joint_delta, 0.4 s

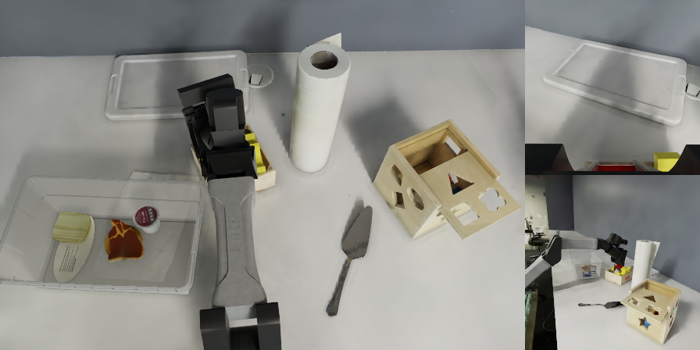R joints 4 140 136 -28 -18 -8, 645 96 85, 79 36 -50, 40 -92 -4, 36. Camera 142 -8 780, 51 0 -86, -2 -100 -1

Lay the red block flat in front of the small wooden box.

R502429488505502501494
